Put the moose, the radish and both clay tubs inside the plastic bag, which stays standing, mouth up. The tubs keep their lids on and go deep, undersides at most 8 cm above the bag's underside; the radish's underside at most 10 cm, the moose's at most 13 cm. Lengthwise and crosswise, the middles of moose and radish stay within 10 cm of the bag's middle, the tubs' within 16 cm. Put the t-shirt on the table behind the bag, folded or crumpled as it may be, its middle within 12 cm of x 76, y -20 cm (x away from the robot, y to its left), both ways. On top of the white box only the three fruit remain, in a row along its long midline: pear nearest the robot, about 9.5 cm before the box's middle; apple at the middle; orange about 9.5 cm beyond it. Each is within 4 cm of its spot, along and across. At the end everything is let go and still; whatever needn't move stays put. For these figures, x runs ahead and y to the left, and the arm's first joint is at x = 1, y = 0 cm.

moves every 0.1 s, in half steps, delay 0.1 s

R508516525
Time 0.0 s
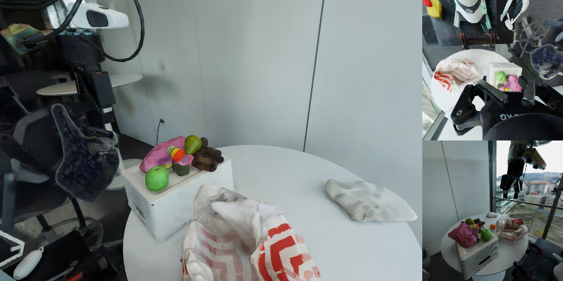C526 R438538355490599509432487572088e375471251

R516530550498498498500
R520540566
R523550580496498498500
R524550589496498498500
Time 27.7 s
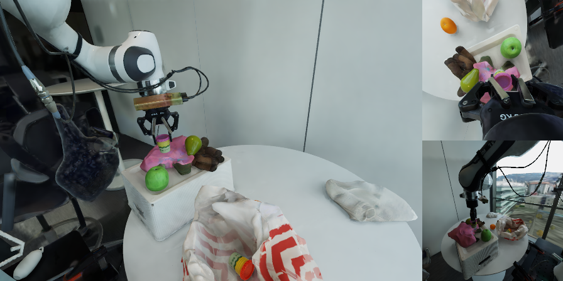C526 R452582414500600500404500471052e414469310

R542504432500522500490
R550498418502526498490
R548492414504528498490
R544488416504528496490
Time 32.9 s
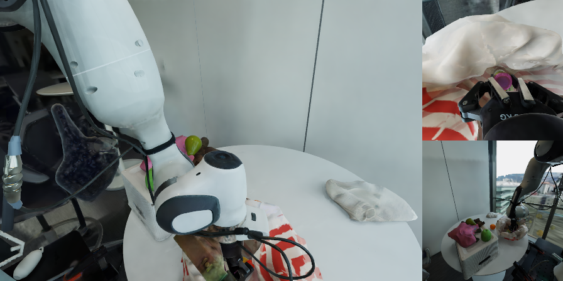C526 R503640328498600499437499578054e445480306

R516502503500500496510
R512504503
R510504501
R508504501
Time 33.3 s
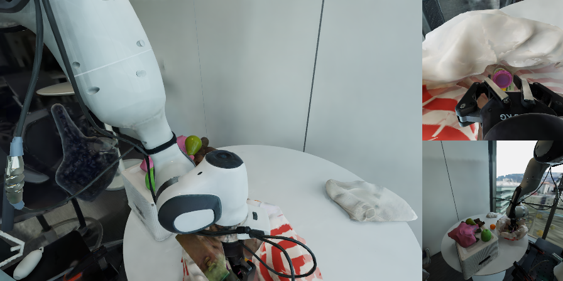C526 R504640329498600500437499578066e445480306

R504504500
hold
hold
hold
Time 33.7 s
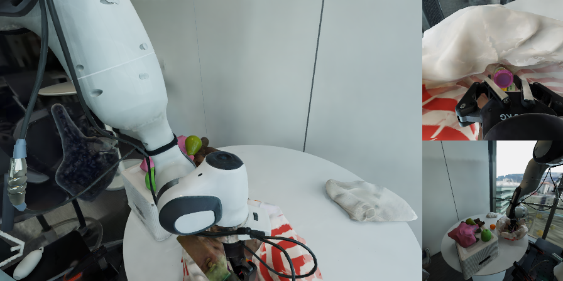C526 R505641329499600500437500577066e446481307

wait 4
R500450500
R500402500
R496356500
R486324499
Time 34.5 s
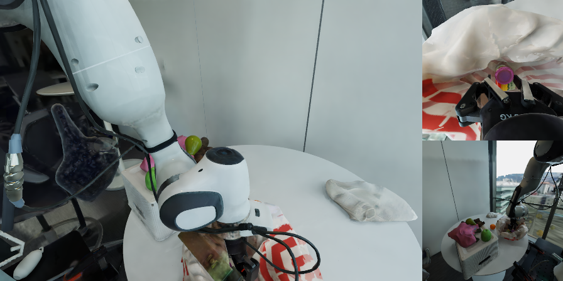C526 R506638329501600499437501577066e445480307

R478360494
R469360487
R465362483
R463350489494504501500
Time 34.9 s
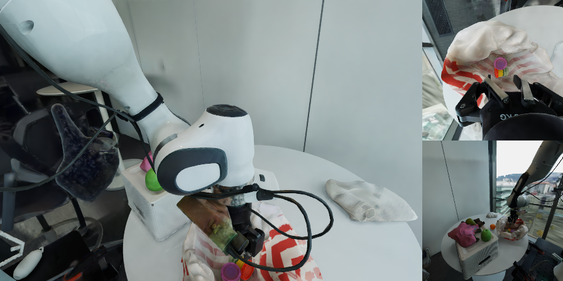C526 R508615331501600501436500577066e430469297

R462336497492508499500
R450342520488510497479
R440356539486512497479
R435396554486512497481
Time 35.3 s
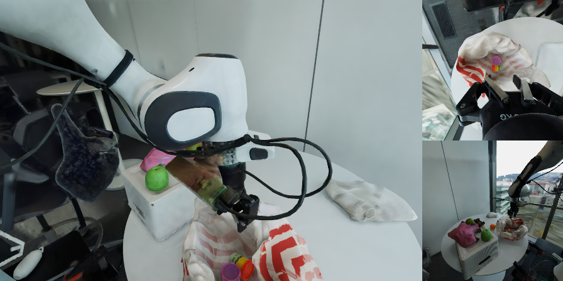C526 R505594334502600500437501578059e417464288

R436430560486512497491
R443458555486512497500
R447476553484510497500
R451482556484510497500
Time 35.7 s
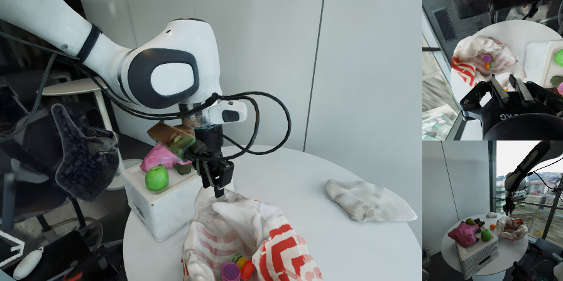C526 R496584346503600497440504580045e409462285

R453484556484510497500
R454486558484510497500
R458488560484510497500
R460492561484510495500
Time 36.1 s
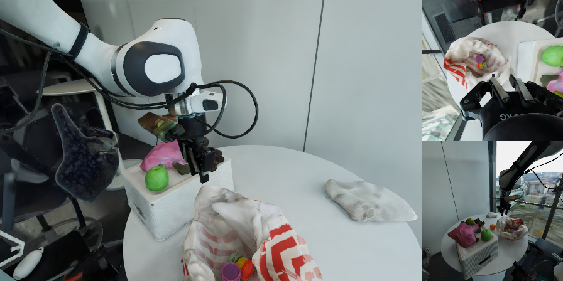C526 R487582358504600494442507581045e408462287

R462492563484510495500
R462494563484510495500
R464492561484510495500
R464492563484510495500
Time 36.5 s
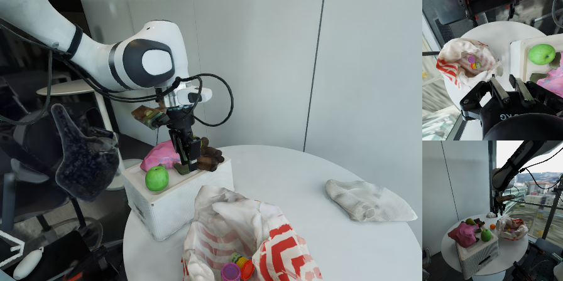C526 R479581370505600492445509583045e409463291

R464492565484510495500
R466492563485510493500
R466492565485510493500
R468492567485510493500
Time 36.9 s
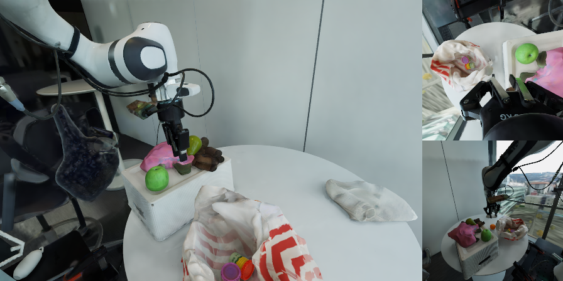C526 R472580382505599489447512584045e410464296

R470492566485510493500
R470492568485510493500
R470492570485510493500
R470492570485510491500
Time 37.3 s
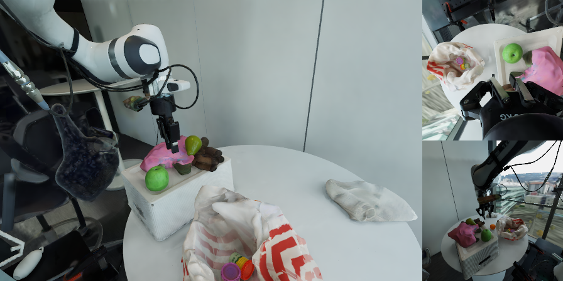C526 R464579394506599486449515584045e412466303

R469492571487510491500
R469492571487512491500
R472492570487512491500
R473490572487510491500
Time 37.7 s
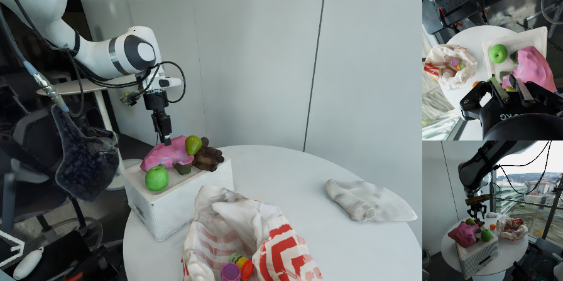C526 R456578406507598483451518585045e414469311

R473490574487510491500
R475490574487510489500
R473490576487512489500
R473492578487512489500
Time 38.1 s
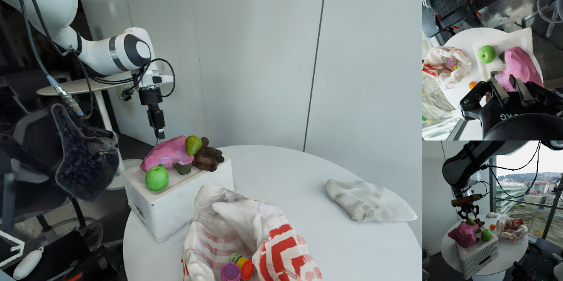C526 R449578417508598480453521586045e416473319

R477492574487512489500
R491492553489510491500
R496492546489510491500
R503490536491510491500
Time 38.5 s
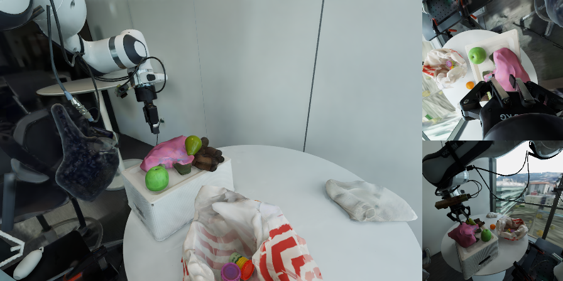C526 R442577428509597477455524586045e416480329

R503488532491508489500
R501490528493508489500
R504490522493508491500
R507490517493508491500
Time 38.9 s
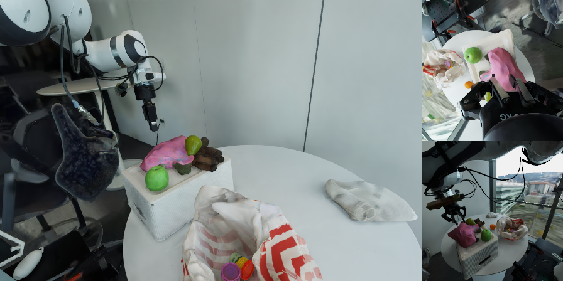C526 R439577433510597476456526586045e416484334

R509490513493508491500
R511490511493508491500
R509490511493508491500
R511490509493508489500
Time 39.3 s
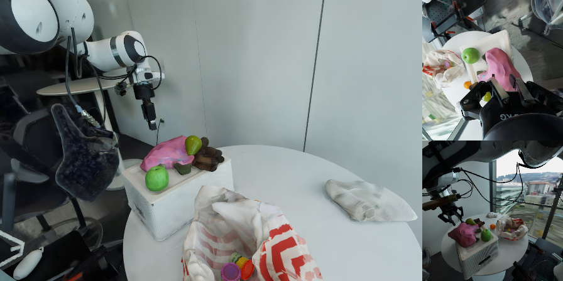C526 R438577436509596475457527586045e416486337

R514490505493508489500
R516490499495508491500
R518490496495508491500
R521490492495506491500
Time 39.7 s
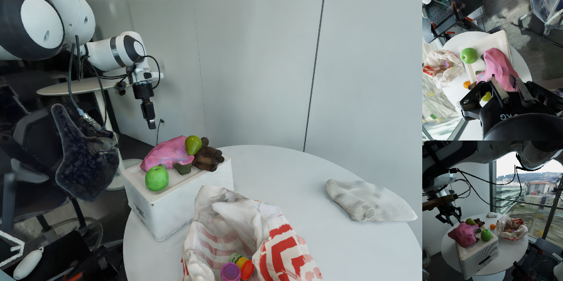C526 R436577439510596474457527586045e416489339

R521490490495506491500
R519490490495506491500
R515492491495506493500
R509496495496504496500
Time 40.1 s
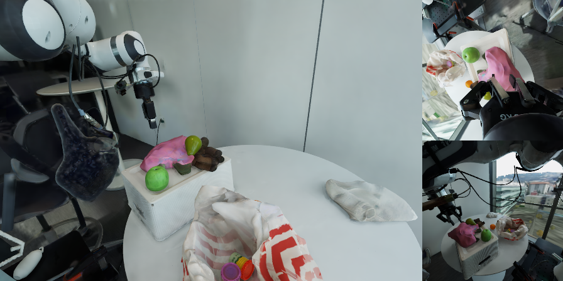C526 R438576438512595473459530586045e416489339

R504498498
hold
hold
hold
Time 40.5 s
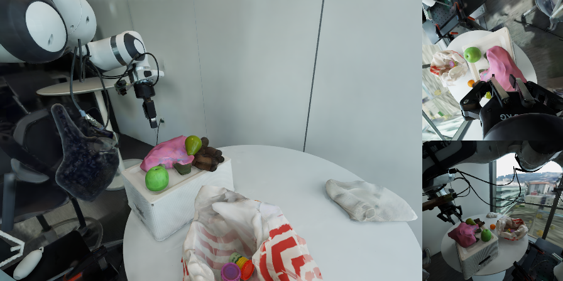C526 R439576438513595471461532587045e416490340

hold
hold
hold
hold
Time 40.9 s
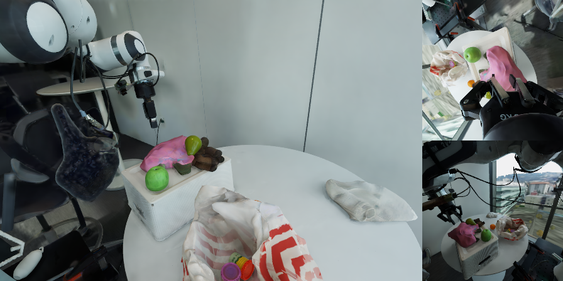C526 R439576438513595471461531587045e416490340

hold
R502530498
R504560498
R506574499
R508592501502502500500
R508600503
R508574503
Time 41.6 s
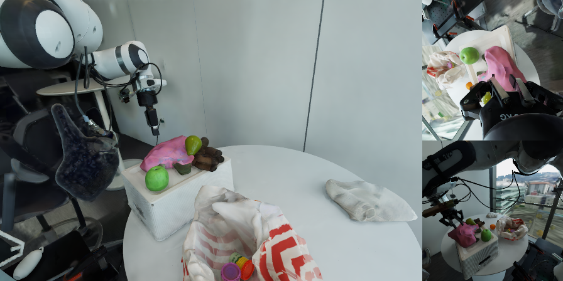C526 R439585437512594469461533586045e417492342

R506562503
R506550503506500497500
R504548502506500497500
R506552501506500497500
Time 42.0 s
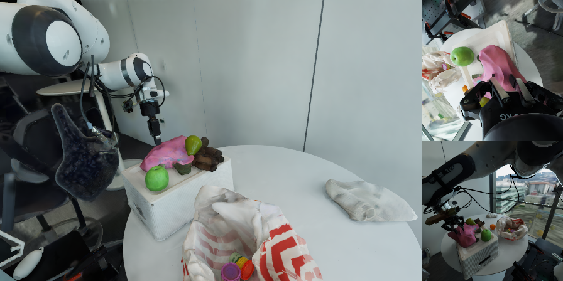C526 R439595437511595469461533586045e418495344

R506540501504500496460
R506528501504500496460
R506514503504500496460
R506510501504500498467
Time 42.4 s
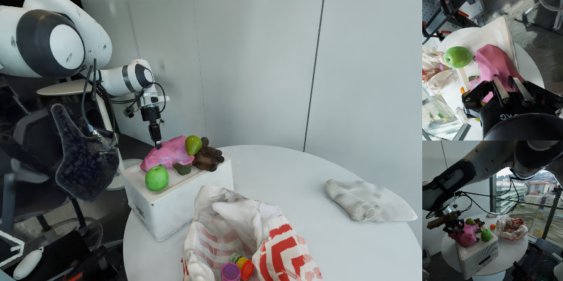C526 R439600437511595470461532586029e419496344

R506510501504500498476
R506510501504500498486
R504510498504500498491
R504508498504500498491
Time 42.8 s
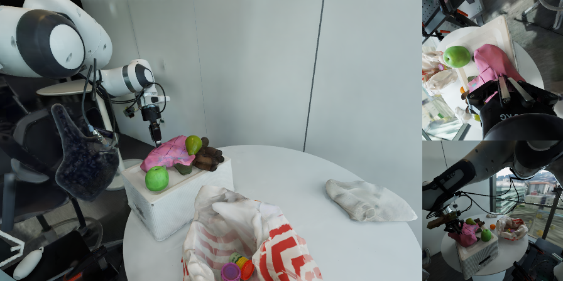C526 R440600438512595470461532587009e419496344

R502506496502500498491
R500506496
R500504496
R500504496
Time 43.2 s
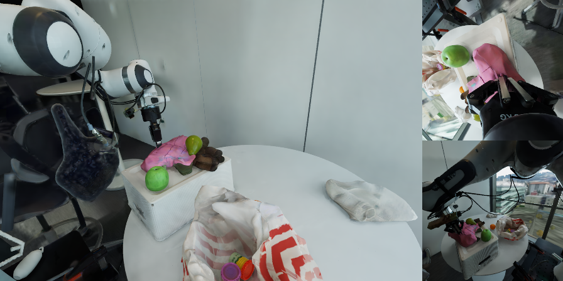C526 R440600438512595472461531587009e418496344

R500504496
R505478492
R507452491
R517430486
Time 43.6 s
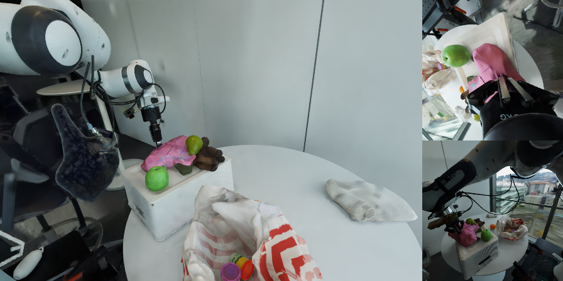C526 R441600438513595472462531587009e418495344

R524412480
R529400473
R533396467495498506491
R533398465495496506491
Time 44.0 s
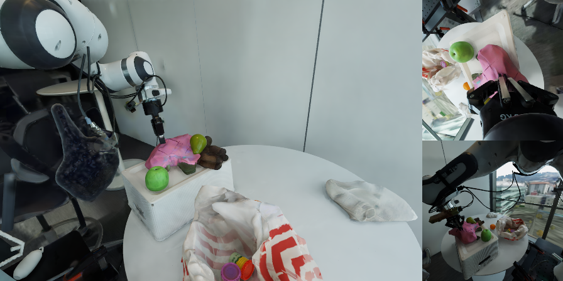C526 R445592437515595474464530588009e418492341

R533400465495496508491
R531400465493496505491
R529400465493496507491
R527398470495496508491
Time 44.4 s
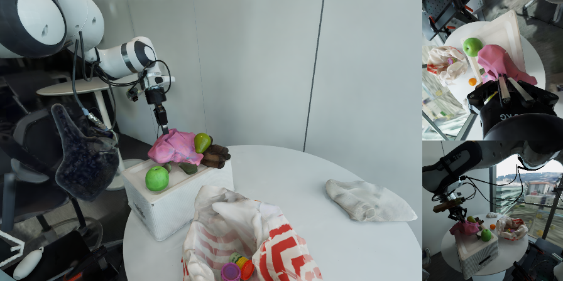C526 R451580434515595473464530588009e419488337

R522396474495496508491
R516392477495496508491
R512388479495496508491
R508374481495496510491
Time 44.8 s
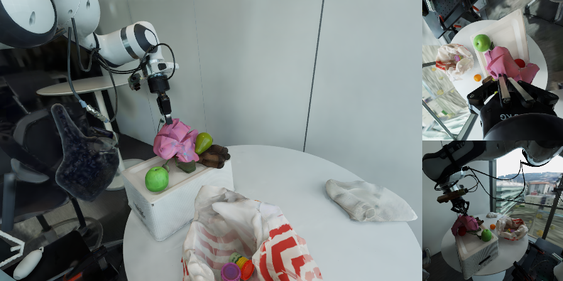C526 R457570431516595473464531588009e419485334

R506360480497496510491
R504350480497496510491
R502344482497496510491
R495384486497496510491
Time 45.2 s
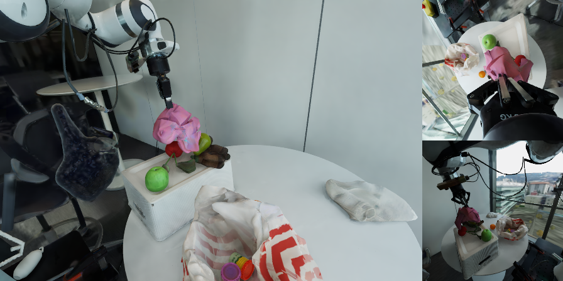C526 R460554428516595473465532588009e418483332

R491426491497496510491
R486464495497496510491
R486480495495496510491
R486482495495496510491
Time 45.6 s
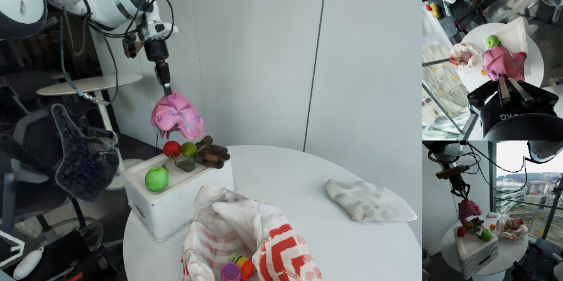C526 R461542427516595473465531588009e418482331

R490482499497496508491
R494484503499498506491
R496488504
R498494504
